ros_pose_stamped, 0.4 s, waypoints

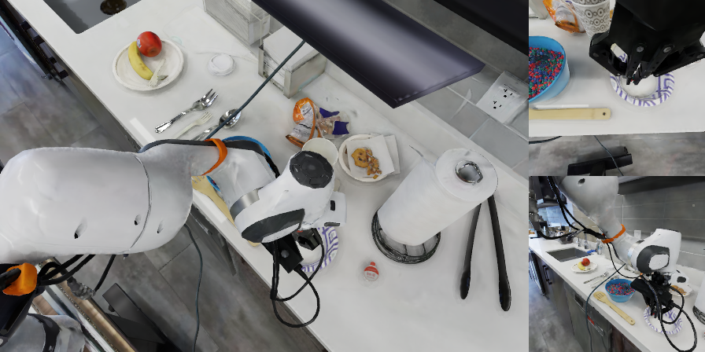R 541 -254 49, -1 0 -100, -14 -99 0, 14. Camera 302 -369 876, 34 30 -89, 66 -75 0
pose: {position: {x: 0.5414, y: -0.2535, z: 0.0495}, orientation: {x: 0.998, y: -0.068, z: -0.005, w: 0.000}}
gripper: {position: 0.0139}

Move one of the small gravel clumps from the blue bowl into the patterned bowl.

pose: {position: {x: 0.5440, y: -0.2580, z: 0.0337}, orientation: {x: 0.998, y: -0.063, z: 0.000, w: -0.001}}
gripper: {position: 0.0000}
